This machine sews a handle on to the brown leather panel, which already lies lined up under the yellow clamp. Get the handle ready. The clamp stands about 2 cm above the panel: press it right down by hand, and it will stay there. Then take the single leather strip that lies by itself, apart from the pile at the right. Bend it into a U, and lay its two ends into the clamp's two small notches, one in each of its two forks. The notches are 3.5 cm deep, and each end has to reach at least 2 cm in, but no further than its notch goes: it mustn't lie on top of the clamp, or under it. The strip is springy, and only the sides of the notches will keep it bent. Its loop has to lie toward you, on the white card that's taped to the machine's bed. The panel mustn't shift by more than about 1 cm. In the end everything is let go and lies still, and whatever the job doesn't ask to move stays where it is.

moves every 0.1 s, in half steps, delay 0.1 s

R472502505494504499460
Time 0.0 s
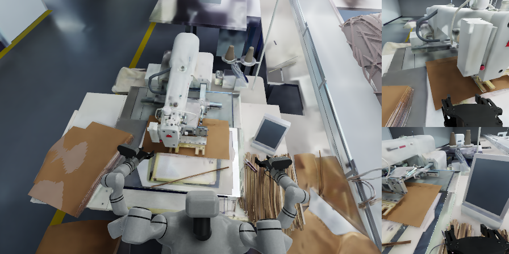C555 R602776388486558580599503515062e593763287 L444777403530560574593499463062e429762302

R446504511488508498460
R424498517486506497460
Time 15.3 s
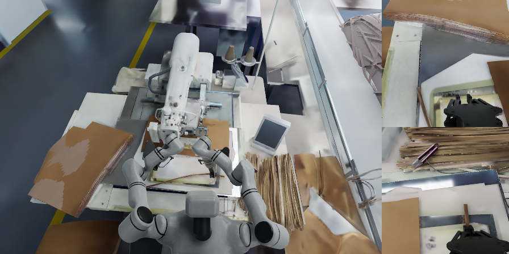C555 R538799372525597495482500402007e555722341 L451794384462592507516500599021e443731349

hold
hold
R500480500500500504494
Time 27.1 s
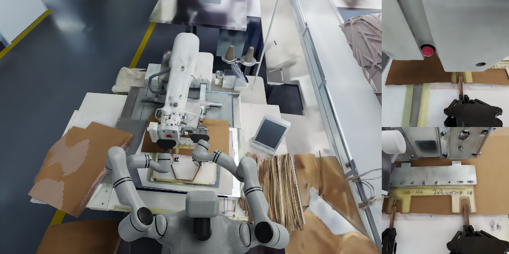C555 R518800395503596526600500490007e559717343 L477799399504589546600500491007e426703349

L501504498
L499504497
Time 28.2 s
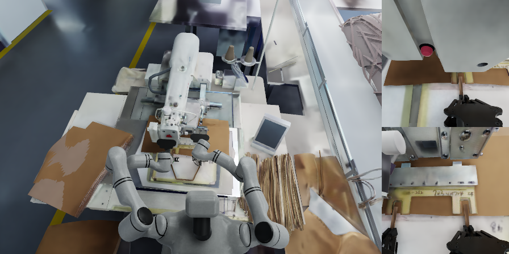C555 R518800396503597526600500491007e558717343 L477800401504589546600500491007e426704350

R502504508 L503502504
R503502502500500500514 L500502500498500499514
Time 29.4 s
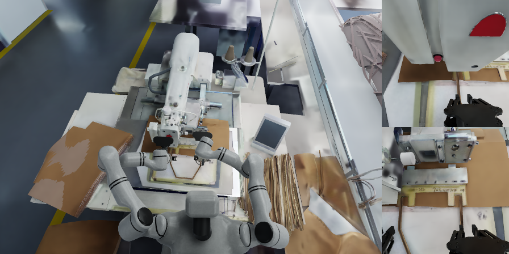C555 R521784387502597525600500491023e566710345 L474784392505590544600500490023e421691345

R509486496 L489480496
R506500501 L497496501
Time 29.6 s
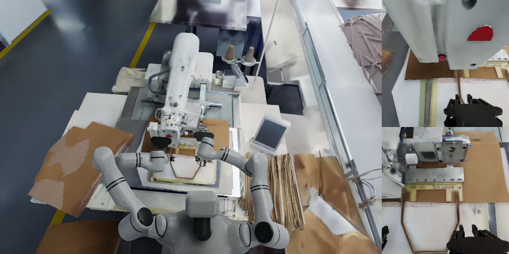C555 R521782386502597525600500491023e567709345 L472782392504589545600500490023e420689343

R504500500
R504500500
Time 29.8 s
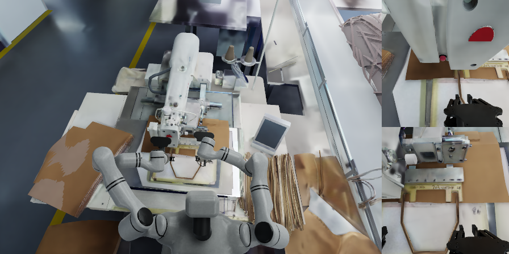C555 R522782386502597525600500491023e567709345 L472782392504589545600500490023e420688343

R503500502
hold
hold
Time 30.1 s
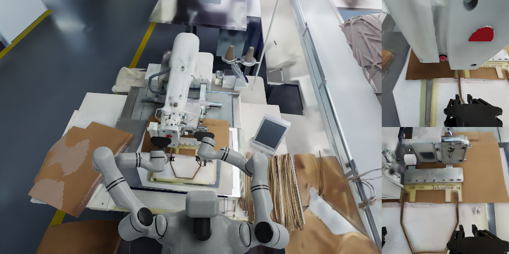C555 R522782386502597525600500491023e567709345 L472782391504589545600500490023e420688343

hold
hold
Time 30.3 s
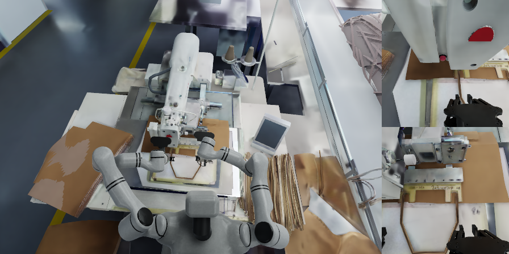C555 R522782386502597525600500491023e567709345 L472782391504589545600500490023e420688343

hold
hold
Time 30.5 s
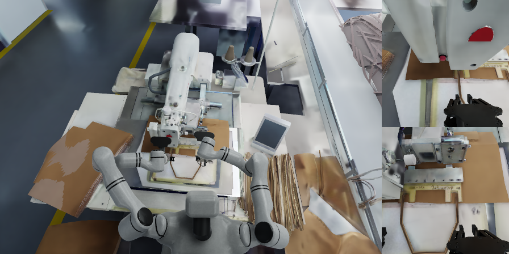C555 R522782386502597525600500491023e567709345 L472782391504589545600500490023e420688343

hold
hold
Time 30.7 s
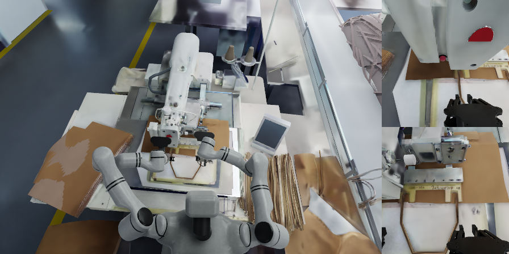C555 R522782386502597525600500491023e567709345 L472782391504589545600500490023e420688343

hold
hold
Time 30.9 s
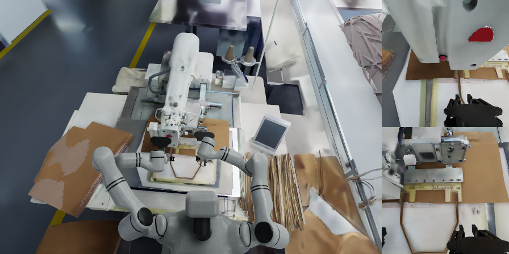C555 R522782386502597525600500491023e567709345 L472782391504589545600500490023e420688343

hold
hold
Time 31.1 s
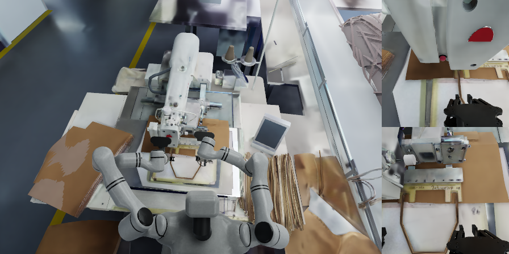C555 R522782386502597525600500491023e567709345 L472782391504589545600500490023e420688343

hold
hold
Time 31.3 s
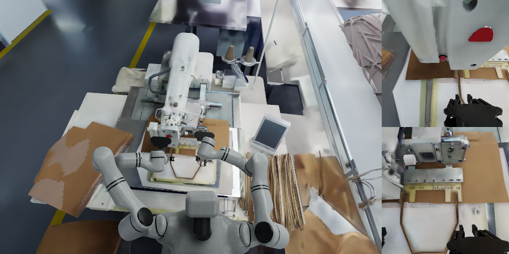C555 R522782386502597525600500491023e567709345 L472782391504589545600500490023e420688343

done
